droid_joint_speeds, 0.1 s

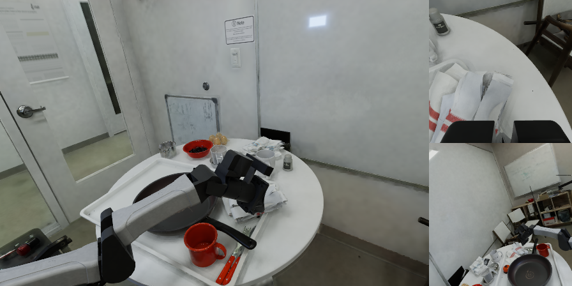R joints -27 193 202 -47 0 0, 603 -305 64, 71 -35 -62, -45 -89 0, 0. Camera 138 -528 550, 71 56 -43, 57 -81 -12

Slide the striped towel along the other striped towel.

[0.04, -0.01, -0.05, 0.04, 0.06, 0.03, 1.00]
